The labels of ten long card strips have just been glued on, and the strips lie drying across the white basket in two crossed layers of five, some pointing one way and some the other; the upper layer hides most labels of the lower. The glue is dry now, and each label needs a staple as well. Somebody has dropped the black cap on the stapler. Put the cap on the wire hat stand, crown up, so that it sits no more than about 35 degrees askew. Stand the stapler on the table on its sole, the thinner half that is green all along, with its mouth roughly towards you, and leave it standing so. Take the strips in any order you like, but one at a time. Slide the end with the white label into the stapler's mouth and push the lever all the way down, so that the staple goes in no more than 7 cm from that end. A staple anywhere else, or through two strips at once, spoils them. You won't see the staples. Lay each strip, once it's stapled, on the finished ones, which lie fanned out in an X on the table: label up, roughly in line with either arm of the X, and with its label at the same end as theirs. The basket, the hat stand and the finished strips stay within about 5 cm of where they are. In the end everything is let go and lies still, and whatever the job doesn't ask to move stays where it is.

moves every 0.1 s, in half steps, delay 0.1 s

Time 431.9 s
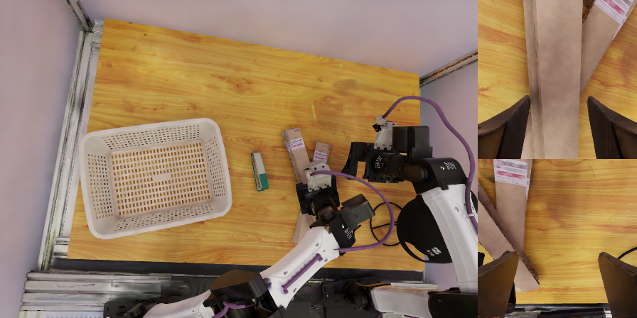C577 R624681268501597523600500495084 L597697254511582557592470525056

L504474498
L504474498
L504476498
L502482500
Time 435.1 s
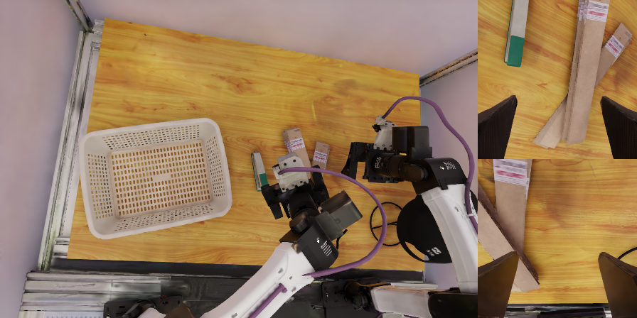C577 R624681268501597523600500495084 L569668256506580560587466537084

L472506502496494504500
L472506500496496504500
L472506500498496504500
L476510499
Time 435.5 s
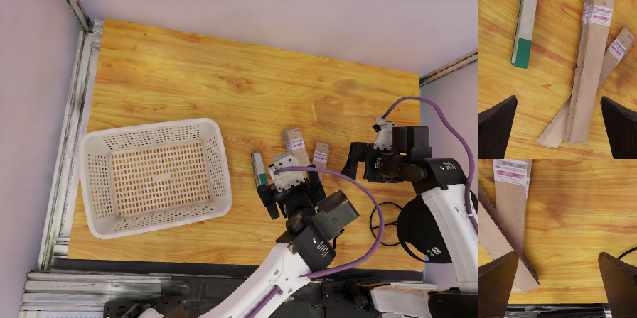C577 R624681268501597523600500495084 L566667256504580560586467538084

L480512499
L486514503
L488516503
L488516503
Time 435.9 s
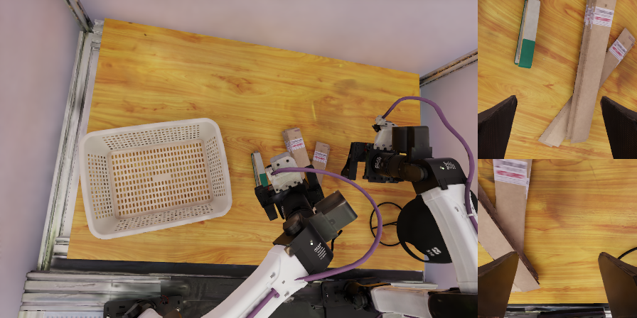C577 R624681268501597523600500495085 L565666255504580560586467538084

L490514503
L496508504
hold
hold
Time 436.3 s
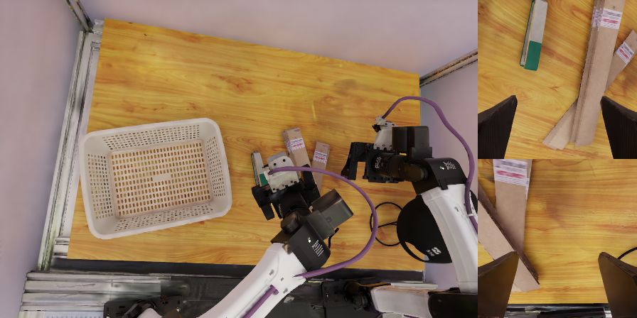C577 R624681268501597523600500495085 L563668256502580559586469539084

hold
hold
hold
hold
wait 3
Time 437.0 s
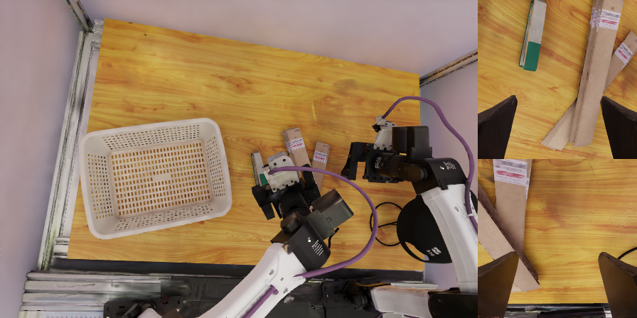C577 R624681268501597523600500495085 L563668256502580560586468539084

hold
hold
hold
hold
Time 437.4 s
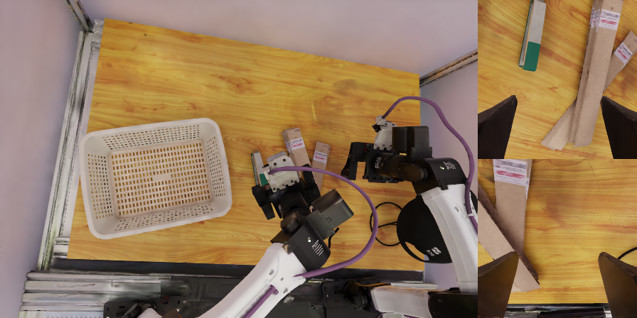C577 R624681268501597523600500495085 L563668256503580560586468539084

hold
hold
hold
hold
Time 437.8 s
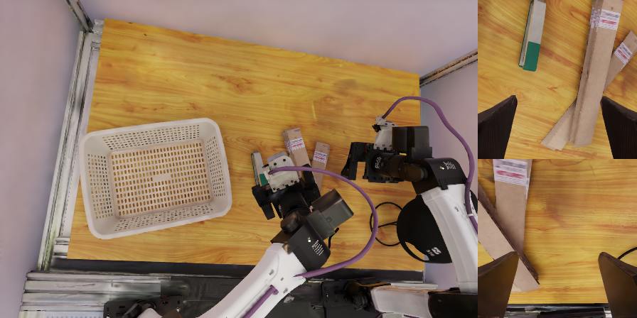C577 R624681268501597523600500495085 L563668256503580560586468539084

done
